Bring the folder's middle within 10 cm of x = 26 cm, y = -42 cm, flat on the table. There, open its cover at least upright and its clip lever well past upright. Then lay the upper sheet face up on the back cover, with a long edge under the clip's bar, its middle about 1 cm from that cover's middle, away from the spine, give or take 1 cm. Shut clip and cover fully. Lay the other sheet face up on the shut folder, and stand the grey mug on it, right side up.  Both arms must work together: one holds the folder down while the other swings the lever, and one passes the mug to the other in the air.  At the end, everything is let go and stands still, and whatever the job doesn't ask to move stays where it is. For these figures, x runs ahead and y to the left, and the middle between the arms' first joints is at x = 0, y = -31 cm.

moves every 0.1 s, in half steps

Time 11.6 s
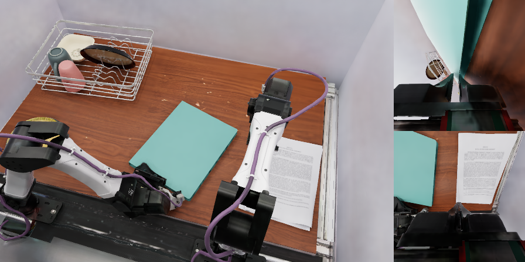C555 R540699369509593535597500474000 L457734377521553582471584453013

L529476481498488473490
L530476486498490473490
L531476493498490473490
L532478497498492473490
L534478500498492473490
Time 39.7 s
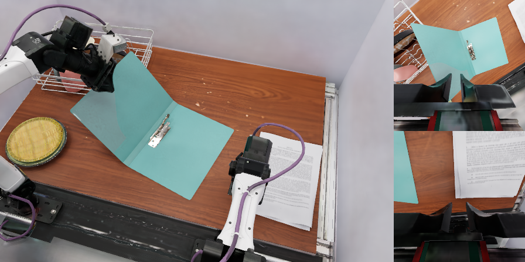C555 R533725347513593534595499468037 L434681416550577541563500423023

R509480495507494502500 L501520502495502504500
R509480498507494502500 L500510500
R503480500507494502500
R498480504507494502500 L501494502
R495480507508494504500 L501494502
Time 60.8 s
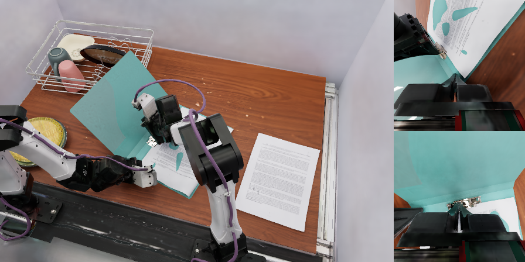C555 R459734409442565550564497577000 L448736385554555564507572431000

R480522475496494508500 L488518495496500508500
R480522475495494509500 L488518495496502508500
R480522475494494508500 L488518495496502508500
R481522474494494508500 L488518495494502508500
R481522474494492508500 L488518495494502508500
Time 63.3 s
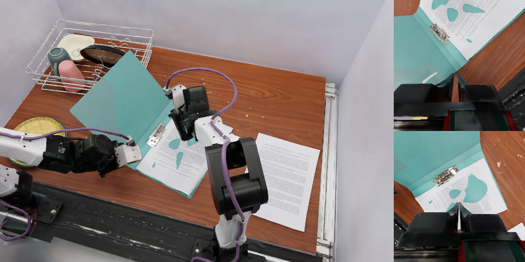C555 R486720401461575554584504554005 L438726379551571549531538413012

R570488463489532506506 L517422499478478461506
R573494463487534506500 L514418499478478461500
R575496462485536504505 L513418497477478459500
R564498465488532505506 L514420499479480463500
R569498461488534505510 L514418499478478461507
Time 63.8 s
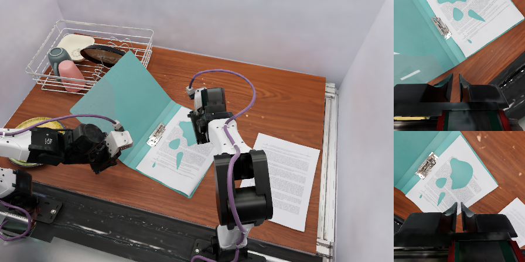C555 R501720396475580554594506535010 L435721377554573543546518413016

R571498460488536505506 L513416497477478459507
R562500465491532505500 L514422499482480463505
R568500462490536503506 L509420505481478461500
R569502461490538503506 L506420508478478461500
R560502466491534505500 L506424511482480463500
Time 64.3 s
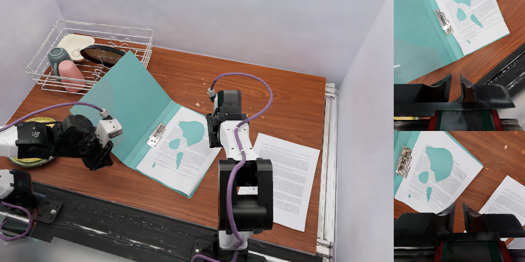C555 R515720390489585551599505513020 L431717376556573539559497419022

R567502465490536503506 L500424518481480461509
R569502464490538503506 L495428519480480460509
R559500467491532502500 L497434521482484463507
R565496469491536502506 L489438525482484463506
R568494470493536501506 L485446526482486463506
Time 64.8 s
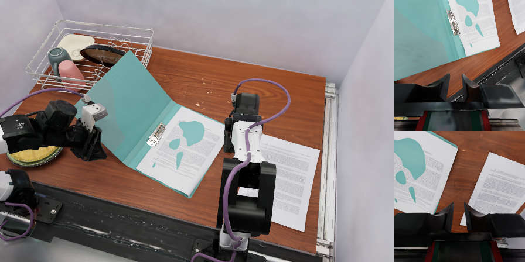C555 R529722384501590544600503492029 L426713380561571536569476432034

R560492479494534502500 L485452526485488466505
R569490480496536501506 L479456525483488467506
R568488485496536501506 L478464521482492468506
R562492488496534501500 L480468519483494470500
R542494494498524501500 L477468522485494469506
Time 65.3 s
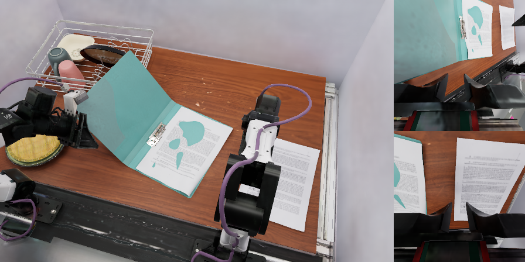C555 R542722378512593535596499471037 L418711386566567534573454449042

R516494500503514503500 L481468515486498470505
R501492507505506503500 L480470517488498473500
R499492511508506504500 L490472510496502480500
R500490513508504504500 L496470508500506482506
R500490513508504504500 L499468511504506483506
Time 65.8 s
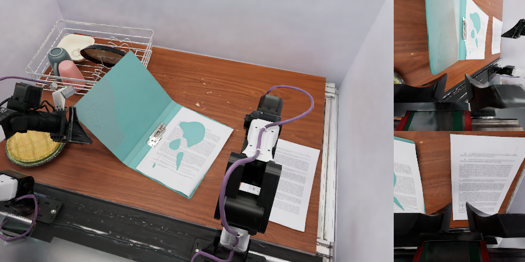C555 R543722377513593533595498468037 L414710387571564530570439463050

R500490513508504504500 L494470518504504486500
R500492513508502504500 L491470520505502488500
R499492511508500504500 L492468519508504488500
R498494510507500502500 L494462521511502488500
R496494508 L493460524513502487500
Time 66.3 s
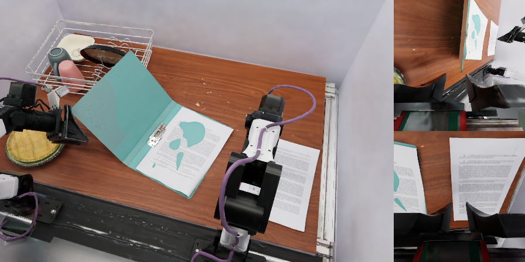C555 R544722378513593535594499466037 L410711389573562528568432472052

R497494505 L499460521515504490500
R497496503 L502460522518506493500
R498496501 L507460518520508496500
L508460519522508495500
L507460521523508497500
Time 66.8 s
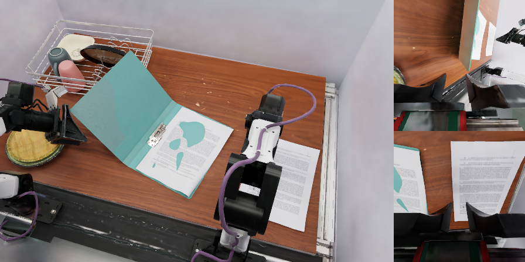C555 R544721379513592536594500466037 L410711389575561527567430474052

L508460522523508497500
L505464522522506498500
L504474515516504497500
L502486509510502500500
L501494504507500499500
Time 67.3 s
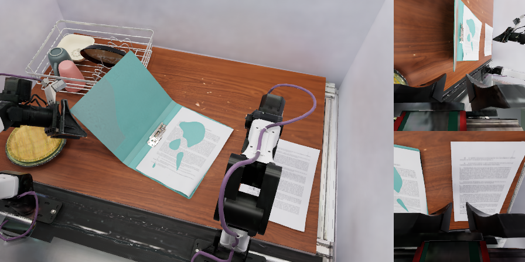C555 R544721379513592537594500466037 L410707391576558529565431467052

L499496506
L501498504
hold
hold
hold
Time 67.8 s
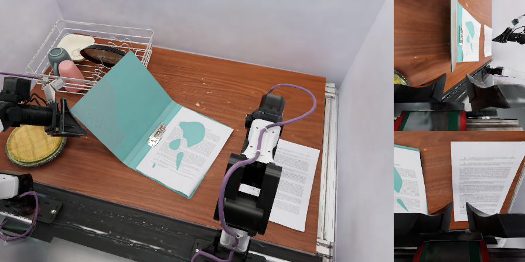C555 R544721379513592537594500466037 L410706392576557531565432465052

L499504498
L499504498
L499504498
L500504497
L500504497
L499504498
L499504498
L499504498
L500504497
L499504498
L499504498
L503504510
L511504522499500498500
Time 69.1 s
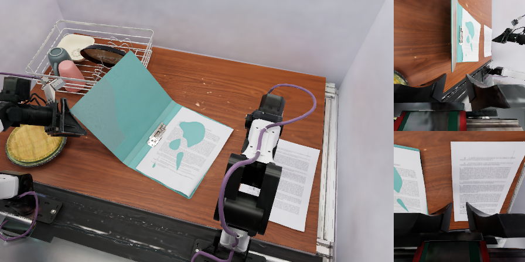C555 R544721379513592537594500466037 L411706392576557531564432466052

L520504540500498497500
L527502558503498495500
L527496561507496496496
L524490561511496494500
L524476542518494500493
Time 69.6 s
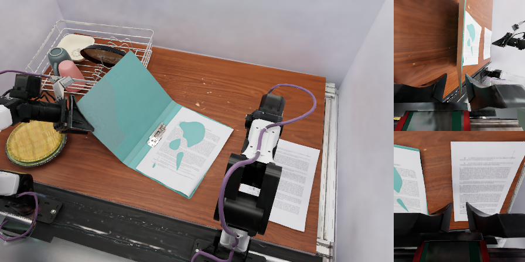C555 R544721379513592537594500466037 L414709398577556529563429469048

L529464525522494505495
L545450504533490515487
L555440494542486522490
L559440493549480527493
L554448500548476530500
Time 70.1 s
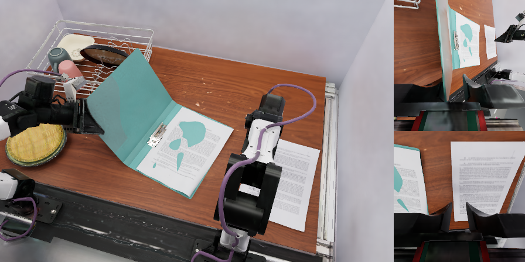C555 R544721379513592537594500466037 L426704391572558537569444454035

L545462510548470530500
L538468518550466532500
L532472520551466530500
L530470524554468528500
L527472527556470527500
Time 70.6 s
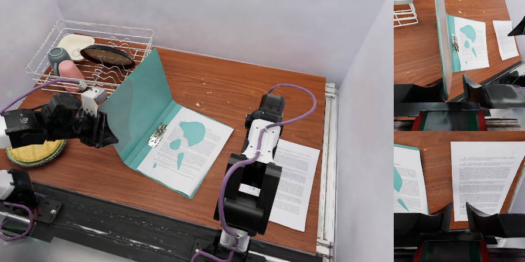C555 R544721379513592537594500466037 L436703385558561553579473445035

L523470528557474525500
L528468524556478524500
L531464521556482524500
L535464518557488525500
L540464514556490527500
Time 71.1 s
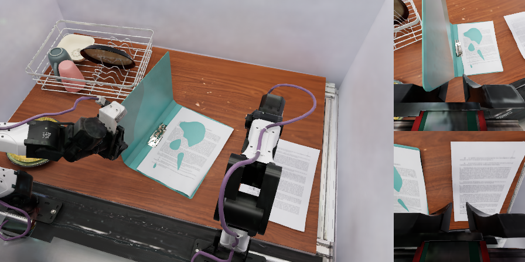C555 R544721379513592537594500466037 L443704383547554570581504442035

L542468510557494528500
L545468504555496529500
L547472500553498529500
L549474496551500530500
L549478496548504530500
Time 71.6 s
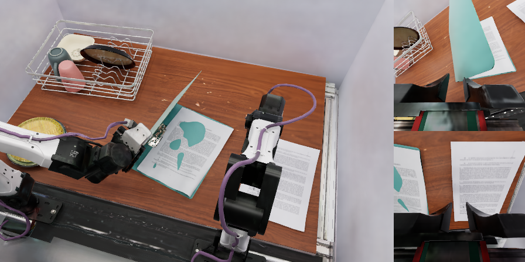C555 R544721379513592537594500466037 L453706379542544579573536442035

L547484495547506531500
L543490496545510533500
L543492493542512532500
L543498493538516533500
L542500491535518536500
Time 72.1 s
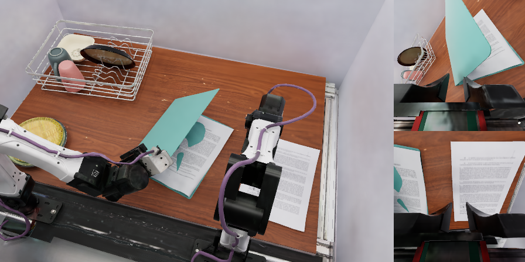C555 R543721379513592537594500466037 L461711375544539581553562442035

L540504493532520536500
L539508494529522538500
L536512494526522538500
L536518494523524541500
L535522492519524542500
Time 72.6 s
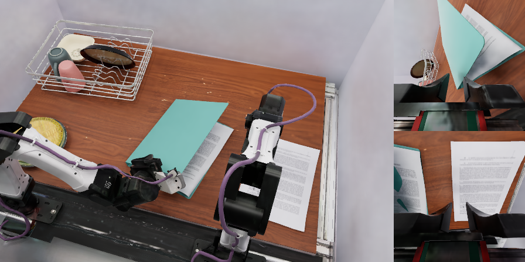C555 R543721379513592536594500466037 L466717372546540579526579444035

L534526490516526544500
L529528491514524545500
L526530491511524548500
L515532490511520545500
L504534489509518542500
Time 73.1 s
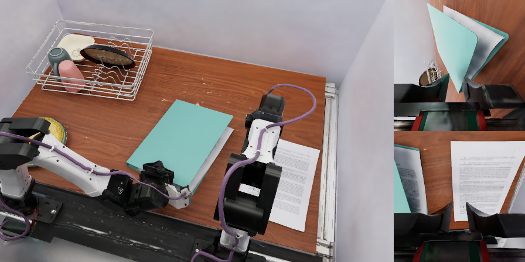C555 R543721379513592536594500466037 L471725371546549574498584446035

L486528483508512532500
L478518479508508522500
L475510479507504512500
L473504483508500509500
L470502489506498508500
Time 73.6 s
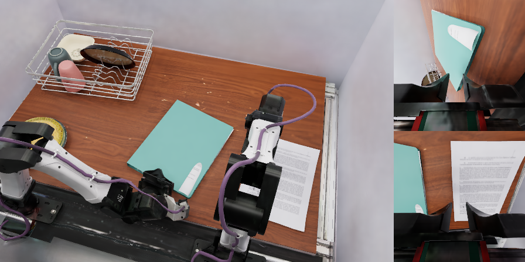C555 R543721379513592536594500466037 L469729366547553571486584447035

L468498493507496505500
L469494494507494505500
L466492494508494504500
L469486494507494502500
L473482499508494501500
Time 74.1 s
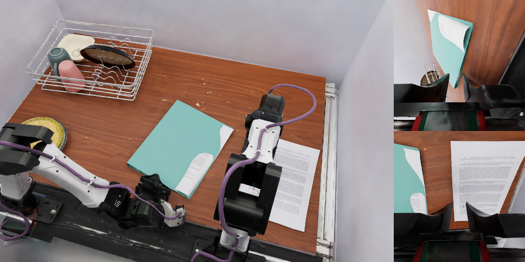C555 R543721379513592536594500466037 L467731362546555570484583446035

L477480506510492500500
L480478511510492500500
L482478512510492500500
L482478512510492500500
L483476511510494500500
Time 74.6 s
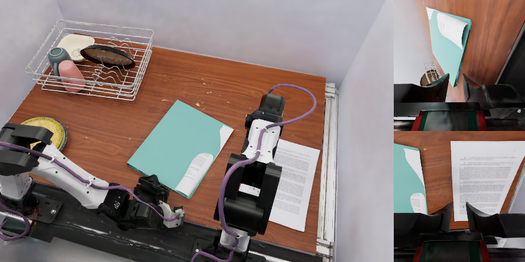C555 R543721379513592536594500466037 L466730362545554571484583447035

L486478511509494498500
L491482508507496499500
L494492505
L496500501
L499504498
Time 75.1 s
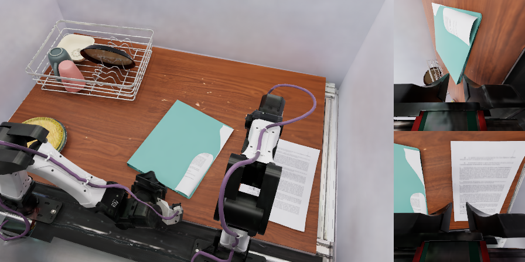C555 R543721379513592536594500466037 L464727363544551574486585450035

L502506499
L502506499
L502506499
L502504499
L502504499
L502504499
L502504499
L502504499
L502504499
L502504499
L502504499
L502504499
L502504499
L500504500
L502504499
R494516499 L496492501496494495500
R487530497 L489482506495486491500
R480550498500504500500 L479462509492472481500
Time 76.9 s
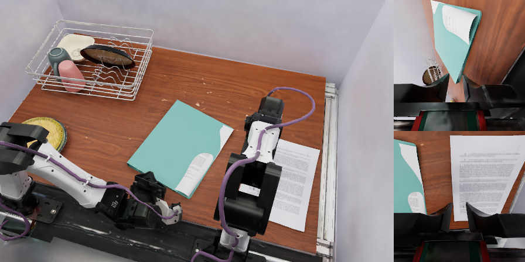C555 R542724377512593534594500466037 L463728363542552575487585448035

R477560506 L475440513490462475500
R484556516506506498500 L473420514490454466500
R498552520507506496500 L468406518492450462500
R508538522509506495500 L455402527492448462500
R511530522509506495500 L447404536494446464500
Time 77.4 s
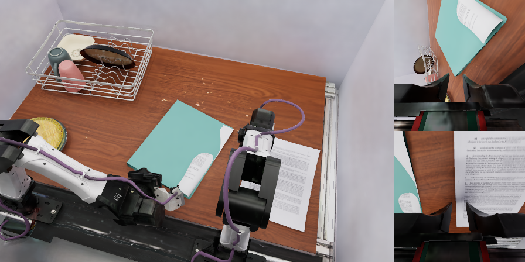C555 R539734375510594533594501466037 L460719363532553579514580441035

R511526522508506494500 L431410552493446467500
R509526521506504495500 L424412562495446465500
R508520516505504496500 L438430551498460476500
R507516515505504496500 L439436555499464477508
R506510513505504496500 L441440557499466477508
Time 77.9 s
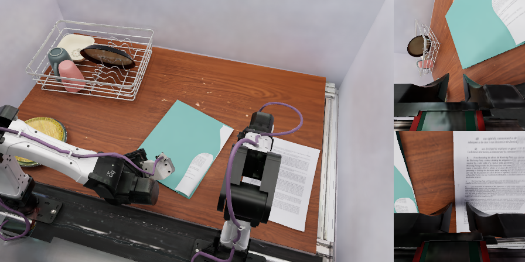C555 R539738376511593535594501466037 L450710371519553583540573444040

R507510512505504496500 L440444560499466477506
R506510511503504495500 L431444567498466476506
R506510511502504496500 L423450566498466478505
R506510511502504496500 L422460562496468483500
R506510511503504497463 L422464562494468484505
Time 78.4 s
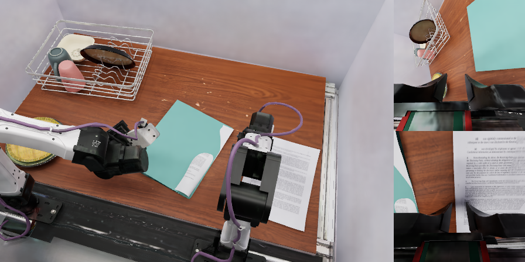C555 R540738376512593535594500465031 L440702383509553585562564454048

R505510509503504497463 L423466561492470484505
R500510510503502500475 L425472557492472484500
R503510500499502498493 L425470557490472482506
R503510500499502498493 L425470557490472482506
R503510500499502498493 L431472552490474485500
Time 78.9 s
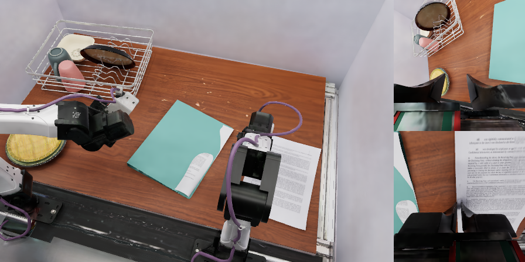C555 R539738378512592536594501465008 L427696395498556583578552466057

R503510500 L430474553490474485506
R503510500 L432472553490476485505
R503510500 L437472549490478485500
R503510500 L438468554490476482505
R503510500 L443464557492478478505
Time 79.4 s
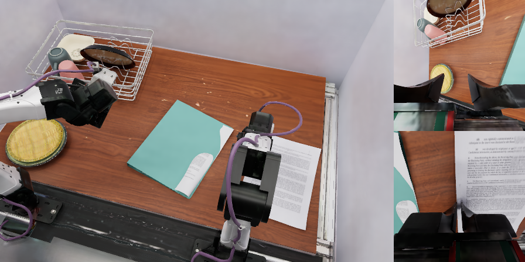C555 R539738378512592536594501465008 L414694406486562578588544481065

R504510499 L452460558494478477500
R503510500 L453460562495480475505
R503510500 L458460568497480474505
R503510500 L460464572497482474500
R504510499 L463470577498482476505
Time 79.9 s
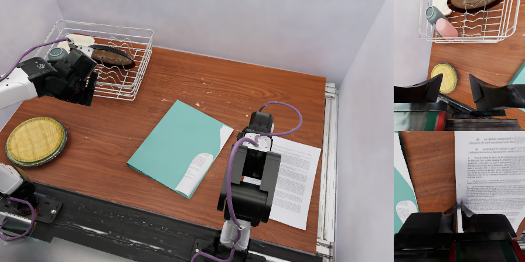C555 R539738378512592536594501465008 L401690418479567571595532498072

R503510500 L469480582498484476505
R503510500 L469488585497484477500
R503510500 L484488565500490482500
R503510500 L484484568502490480500
R503510500 L482482572502490480500
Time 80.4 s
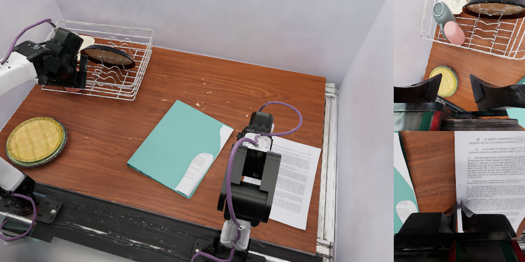C555 R539738378512592536594501465008 L394691429476573564597523510076

R504510499 L472480588502484477500
R503510500 L472482573503486482500
R503510500 L474486568502488483508
R503510500 L478486570503488482508
R504510499 L468482586503482479506
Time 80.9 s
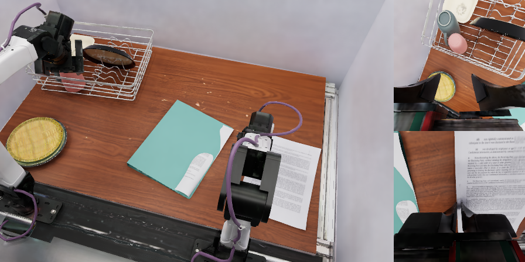C555 R539738378512592536594501465008 L388691443475576560597515521083

R503510500 L454492589501478479500
R504510499 L453498585498478478500
R503510500 L467498566498484481500
R503510500 L473500559497486484500
R503510500 L478500549499490486500
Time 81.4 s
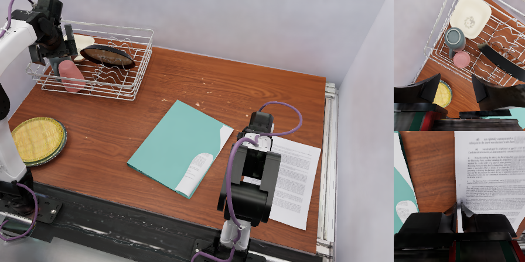C555 R539738378512592536594501465008 L380694458474580555594507534084

R503510500 L480498545500490487500
R504510499 L483496532500492490500
R504510499 L483496527501494492500
R503510500 L486494524501496492500
R503510500 L486492524502496493500
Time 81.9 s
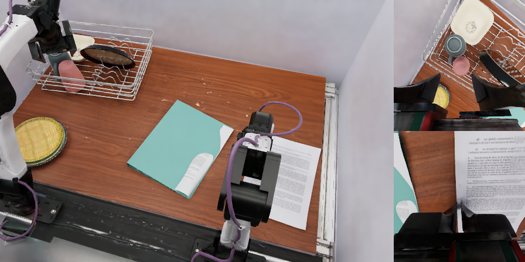C555 R539738378512592537594501465008 L377696464475581552592504538084

R504510499 L486492524502496493500
R503510500 L488494520501496494500
R503510500 L490492519501496494500
R503510500 L488492520502496493500
R504510499 L488492517502496493500
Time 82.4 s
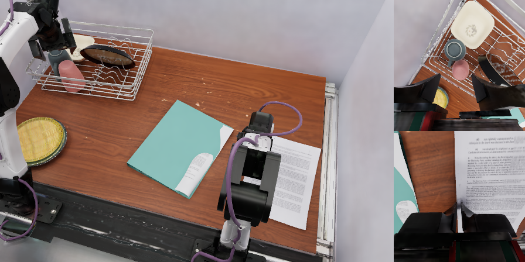C555 R539738378513592537594501465008 L376697468475582551591503540084

R504510499 L489490512
R504510499 L491488508
R503510500 L494486505
R504510499 L495486504
R503510500 L495486504
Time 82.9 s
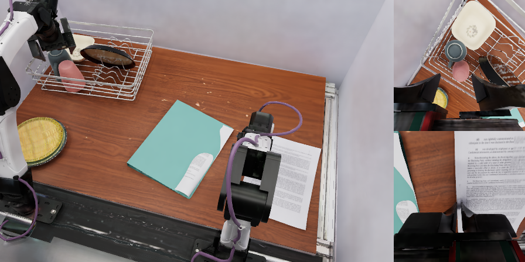C555 R539738378513592537594501465008 L375698468475583550591502541084

R503510500 L495486504
R504510499 L495486504
R504510499 L495488504
R503510500 L500492503
R504510499
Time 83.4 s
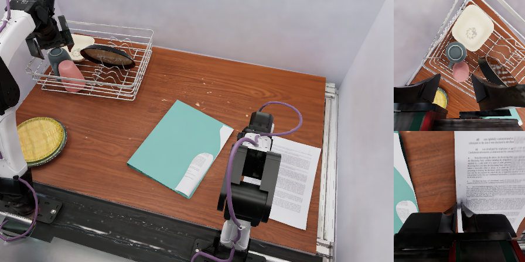C555 R539738378513592537594501465008 L374696469476582551591500542084

R504510499
R503510500
R504510499
R501498502 L495506509498504501500
R498486501 L488512520
R494468505 L478522539496508498500
R489450506 L467534548492510499500
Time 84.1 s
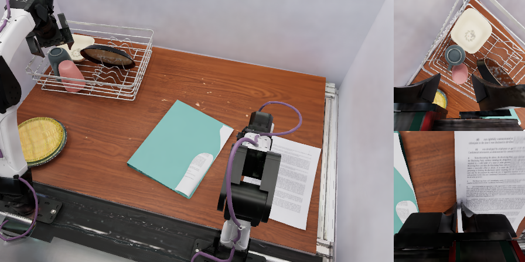C555 R539738378513593536594501465008 L373696473478582552591499541084

R470436511499504498493 L467544545490510500500
R460426520502508499493 L474552532490510500500
R442426527505512496493 L487554519489510499500
R430430529506516498493 L496550517492510499500
R445444522505518496493 L496538517494508499500
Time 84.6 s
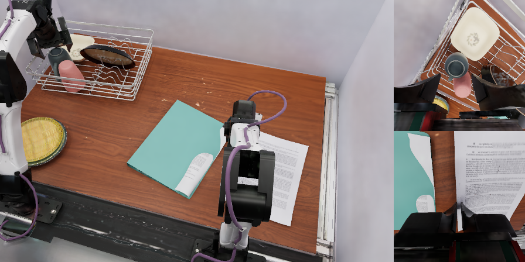C555 R528731381513593534593500464008 L369705478480586548592500539084

R444450520503520497493 L493540516494506499500
R442452524505524496493 L491540520497504500500
R447456523505522496493 L491534520
R435462528503520497493 L491538518498504501500
R436466527500520497493 L494540521
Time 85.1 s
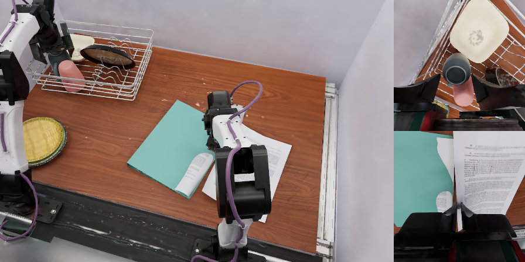C555 R515726385515593534591500458008 L368712479481588544592500539084

R448468525500518497493 L494536521
R439470530502516496493 L492542519501504502500
R440472531502514496493 L493550516
R447474530502512496493 L492552512
R440474534502510496493 L492554509496504501500
